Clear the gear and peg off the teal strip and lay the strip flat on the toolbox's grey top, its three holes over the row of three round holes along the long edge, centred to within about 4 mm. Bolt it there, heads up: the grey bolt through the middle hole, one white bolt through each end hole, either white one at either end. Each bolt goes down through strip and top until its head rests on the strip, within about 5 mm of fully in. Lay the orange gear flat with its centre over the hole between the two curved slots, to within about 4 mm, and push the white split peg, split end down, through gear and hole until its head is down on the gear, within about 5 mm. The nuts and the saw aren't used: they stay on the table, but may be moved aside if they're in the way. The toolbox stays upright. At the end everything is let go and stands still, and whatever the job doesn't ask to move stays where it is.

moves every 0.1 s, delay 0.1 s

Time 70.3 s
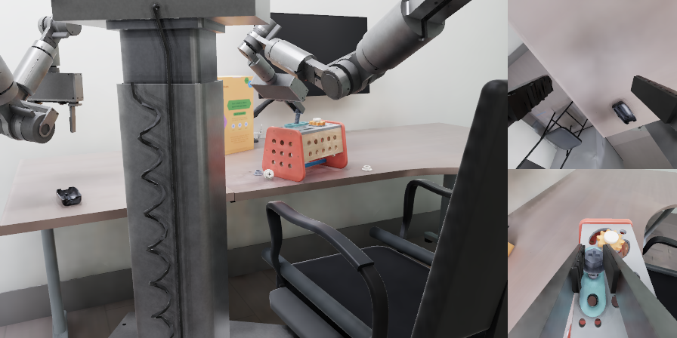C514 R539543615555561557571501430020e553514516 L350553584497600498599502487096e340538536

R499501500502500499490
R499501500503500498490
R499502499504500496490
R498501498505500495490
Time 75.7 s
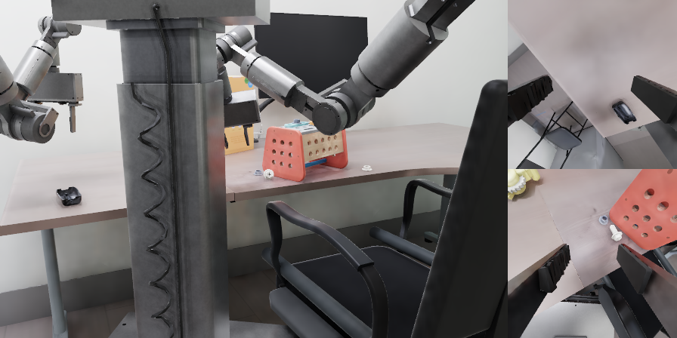C514 R485564562510581557599485503055e546531488 L350553584497600498599502487096e340538536

R469527470495483501500e509509493
R472526475496484502500
R479526482497488502500
R485524490498491501500
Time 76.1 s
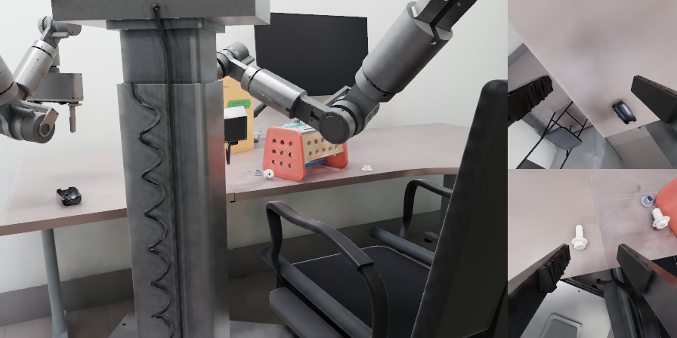C514 R473575551495585553596489527055e548535484 L350553584497600498599502487096e340538536

R491518497499494500500
R496513502
R499507501
hold
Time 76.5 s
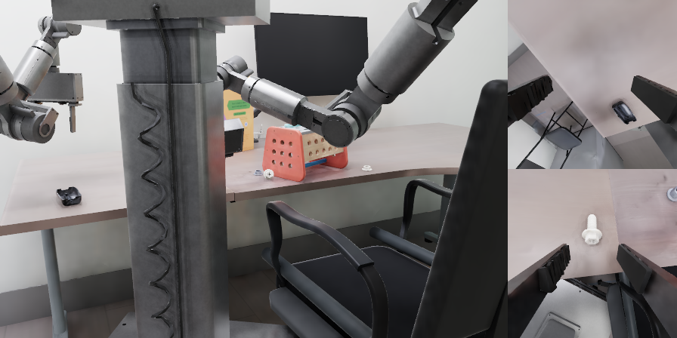C514 R470581551492585551594489532055e549536483 L350553584497600498599502487096e340538536

hold
hold
R500504503499500500477
R499507505499500500477
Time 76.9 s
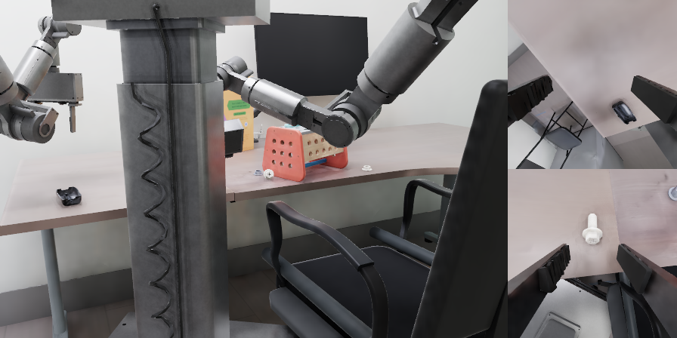C514 R470582551492586551594490532041e549535483 L350553584497600498599502487096e340538536

R498511507499500500492
R498515508498500499500
R499513508
R499510507
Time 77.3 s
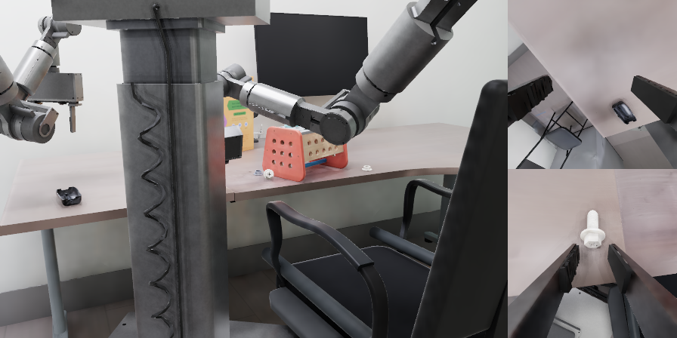C514 R470587554493587549594490532033e548534485 L350553584497600498599502487096e340538536

R499507504
R499505502e503498507
R500502501e503499507
R501500502
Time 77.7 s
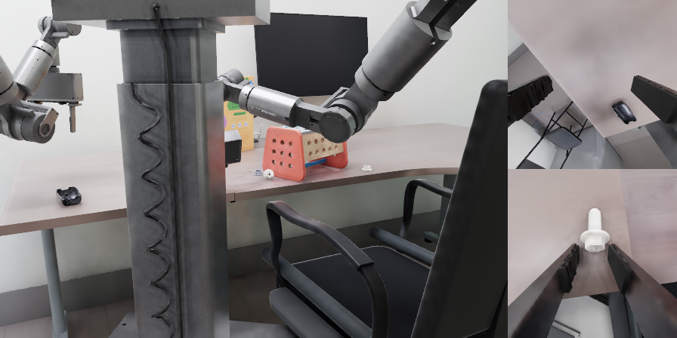C514 R469590555493587549594490532033e548534486 L350553584497600498599502487096e340538536

hold
hold
R500500500500500500466
R500500500500500500466
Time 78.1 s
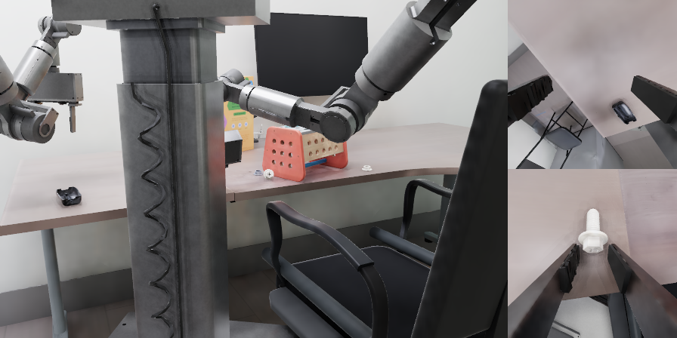C514 R470590555493587549594490532018e549534487 L350553584497600498599502487096e340538536

R500500500500500500483
R500500500500500500483
R500500500500500500483
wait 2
R501491502500499500490
R502483503500497499490
R509474511501491495490
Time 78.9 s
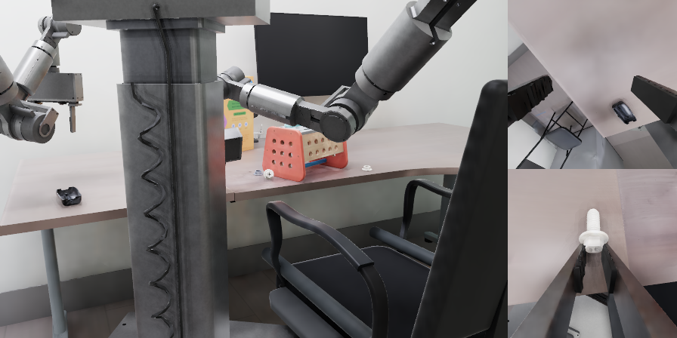C514 R470586556493587549593489534018e550533490 L350553584497600498599502487096e340538536

R516467518502486492490
R523464526503480489490
R527464530503476486490
R529466533503475485490
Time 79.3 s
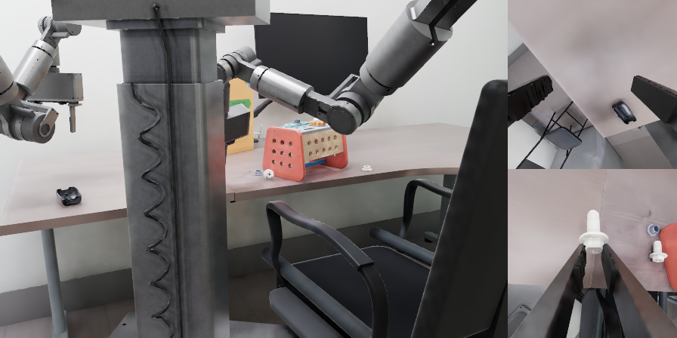C514 R479571565493587549576473559018e557529501 L350553584497600498599502487096e340538536

R529469534503475485490
R530470534504475485490
R530469533504475485490
R530470533503475485490
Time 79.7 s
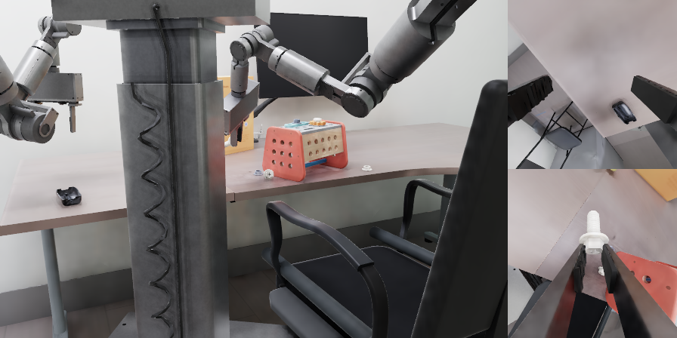C514 R491558579493586551539456581018e567521515 L350553584497600498599502487096e340538536

R530470533503474484490
R531471533503474484490e520484519
R531472533503474484490e517487514
R530474530503474484490
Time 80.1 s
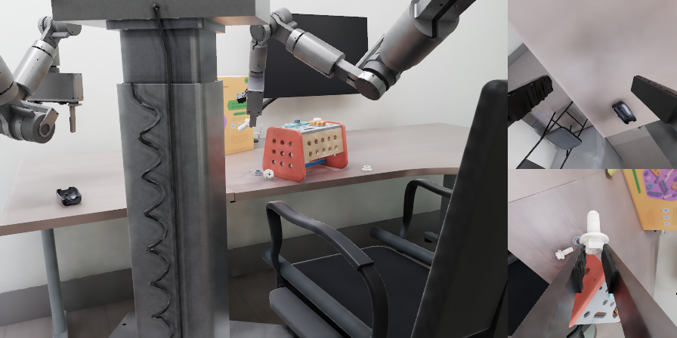C514 R503546592493586551491448585018e578512526 L350553584497600498599502487096e340538536

R531474531504474483490
R533477531503473483490e520485512
R533480530503473482490e517489508
R533485527503473481490
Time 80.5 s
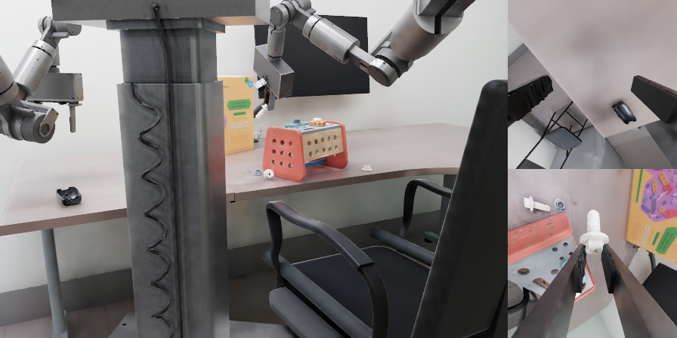C514 R516536605494585553444453568018e587505532 L350553584497600498599502487096e340538536

R534487527503471480490
R536491526503471480490e521494503
R537495524503471480490e517500499
R531503519502474482490
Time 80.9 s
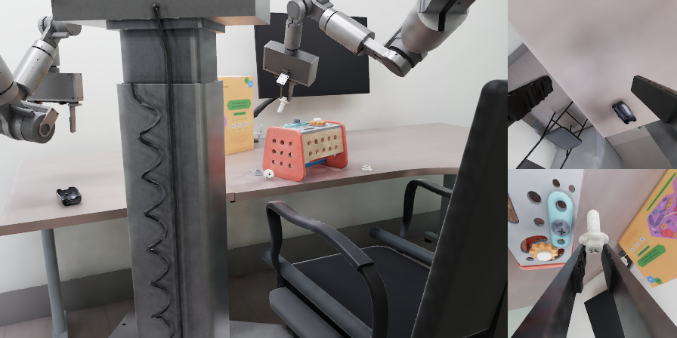C514 R531533616495584554408475531018e596500535 L350553584497600498599502487096e340538536

R530505518502477482490
R524508514501482486490
R519511510501486490490e503512493
R511513505501491493490e495518490
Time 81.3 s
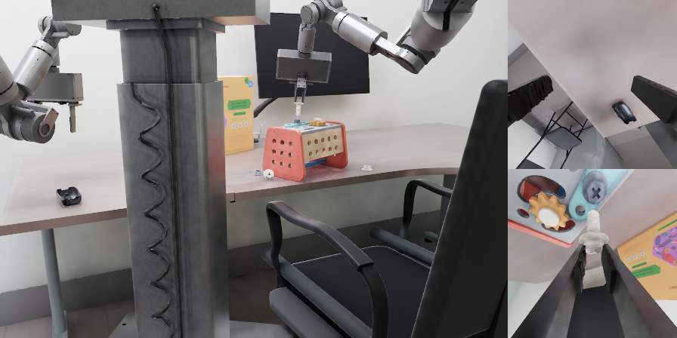C514 R541535623498583556400496502018e602500534 L350553584497600498599502487096e340538536

R504514501500497498490
R501507500
R501502500
hold
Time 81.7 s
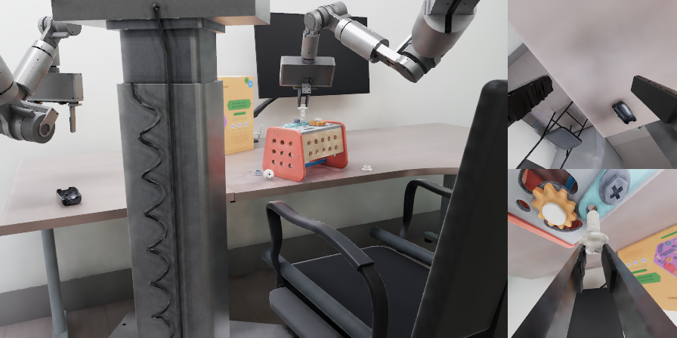C514 R542539623498583556400497499018e601504532 L350553584497600498599502487096e340538536

hold
R501503499499500499490
R502505498
R501503499
R501503501e489510495
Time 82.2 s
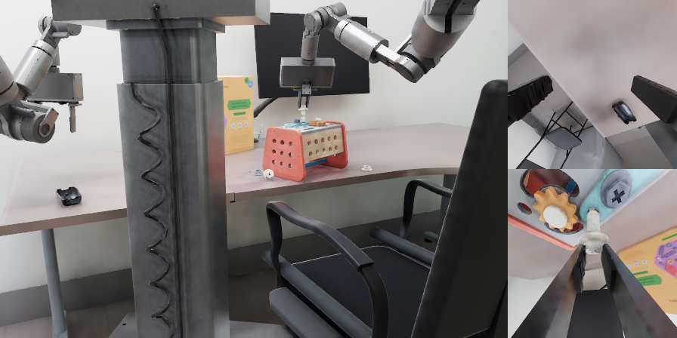C514 R543540622498584555400498499018e600505532 L350553584497600498599502487096e340538536

R500503501e487511494
R498504499
hold
R500501501
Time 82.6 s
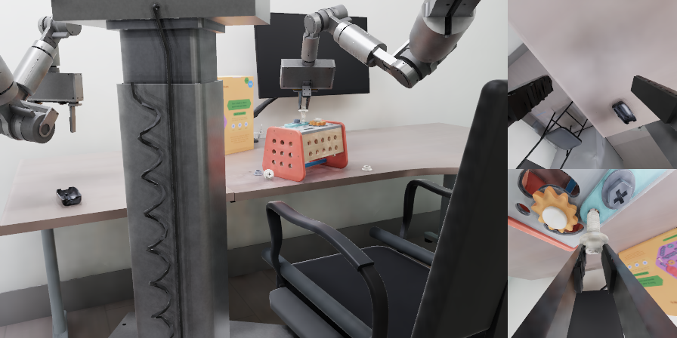C514 R543541623498584555400498500018e598508530 L350553584497600498599502487096e340538536

R500502500e493505497
R499503499e492506496
R498503499
R499502500
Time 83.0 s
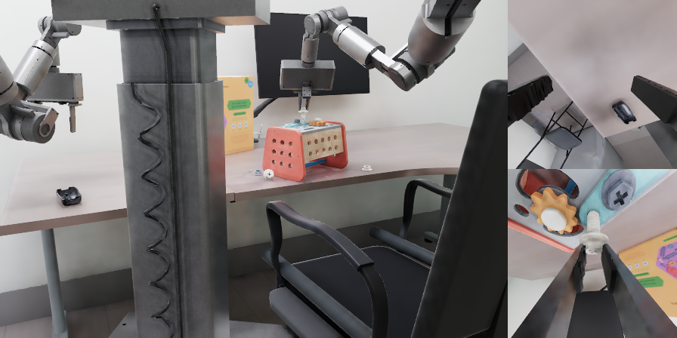C514 R543542623498584555400498500018e597509529 L350553584497600498599502487096e340538536

R500502499501500499490
R500502499503500499490
R500502499506500500490e502514489
R501502498507500500490e503517487
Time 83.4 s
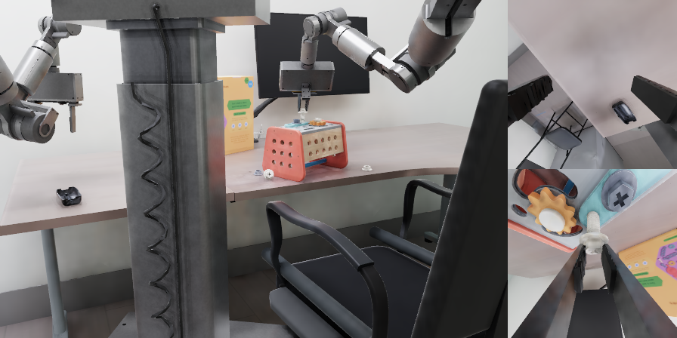C514 R542542623499581559400499499018e597511528 L350553584497600498599502487096e340538536

R500503496506500500490
R500500500500500500490
R500500500500500500490
hold
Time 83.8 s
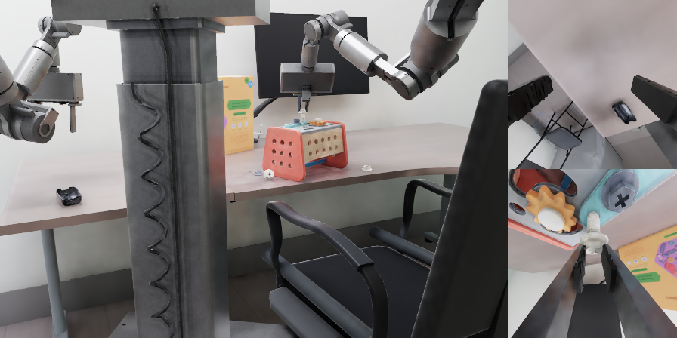C514 R542542622499578563400499499018e598514525 L350553584497600498599502487096e340538536

hold
hold
hold
R500498500
R500495500
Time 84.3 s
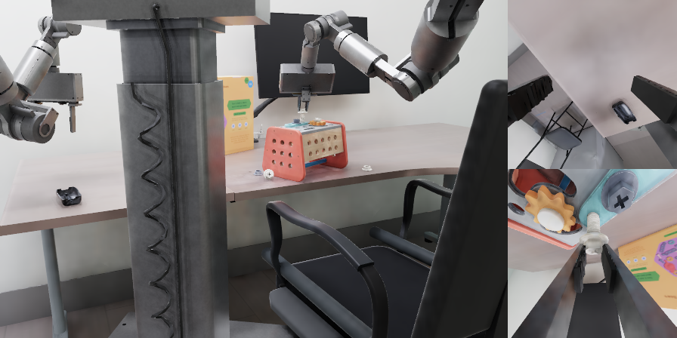C514 R542542622499577563400499499017e598515525 L350553584497600498599502487096e340538536

R500493500
R500493500
R500496500
hold
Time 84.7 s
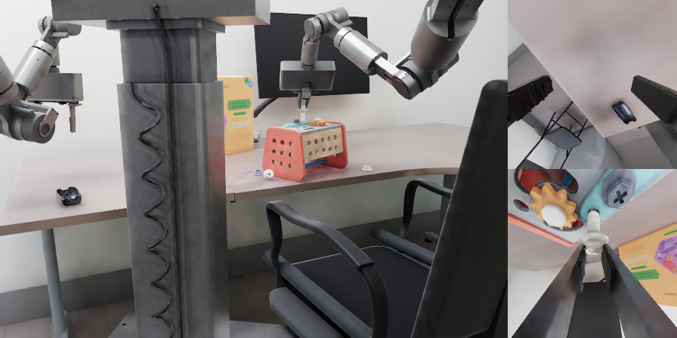C514 R542540622499577563400499499017e598514525 L350553584497600498599502487096e340538536

hold
hold
R500500501497500500490
R500500502493500500490
R500498503493500500490
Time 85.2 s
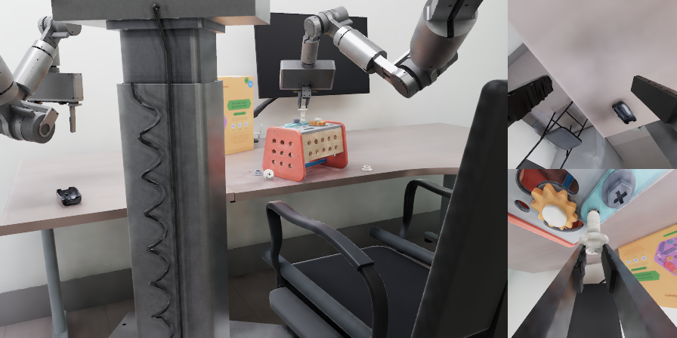C514 R543540622499581559400499499017e597512527 L350553584497600498599502487096e340538536

R500498503494500501490
R500500501497500501490
R500501500
R500503500
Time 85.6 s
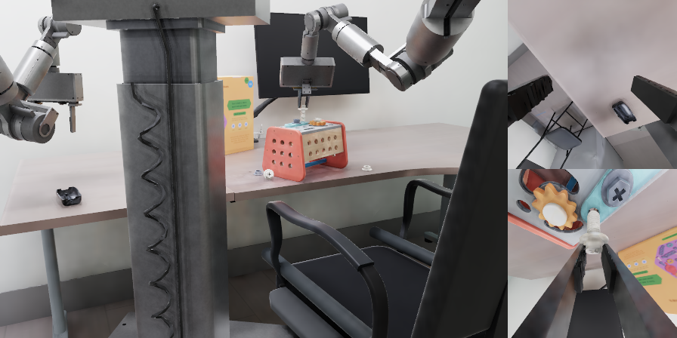C514 R542540623498584555400498499017e595509529 L350553584497600498599502487096e340538536

R500503501
R500502501
R500502501
R500502501
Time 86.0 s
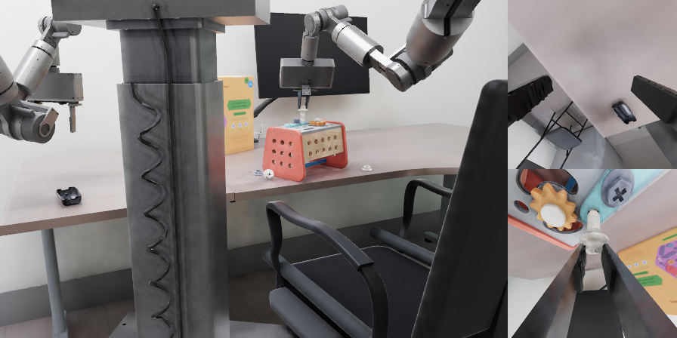C514 R542541623498584555400498499017e595510529 L350553584497600498599502487096e340538536

R500502500
R500503499e496504497
R500503498e497505496
R500503497
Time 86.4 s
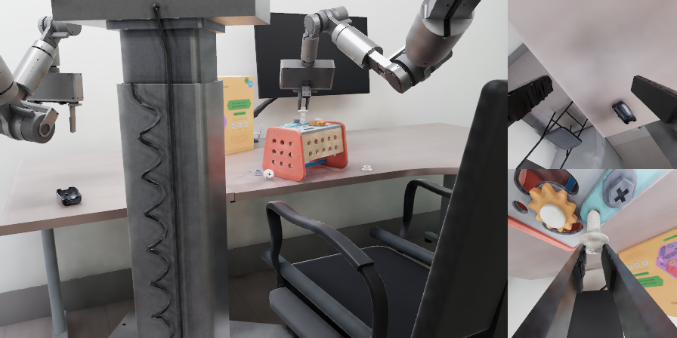C514 R542542623498584555400498499017e594511528 L350553584497600498599502487096e340538536

R501503498
R501502499502500500490
R500501499504500500490
R500502498505501500490
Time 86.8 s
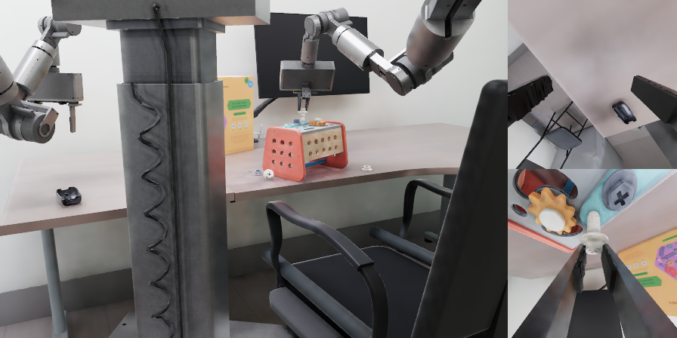C514 R542542623498582557400498499017e595513526 L350553584497600498599502487096e340538536

R501502498506501500490
R501503497507500500490
R501503496507500500490
R501503497503500500490
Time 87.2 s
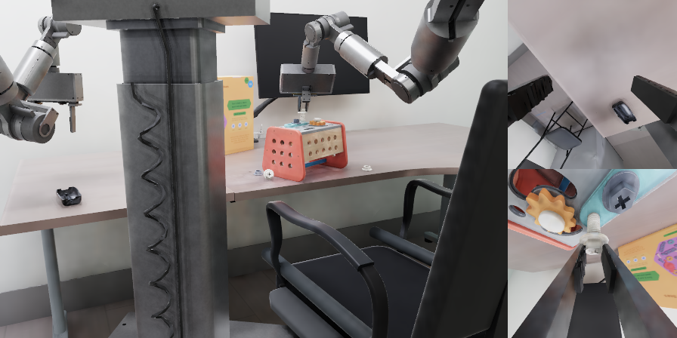C514 R542543622498575566400498499017e598517523 L350553584497600498599502487096e340538536

R500502499
hold
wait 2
R500502499503500499490
R500504498505500499490
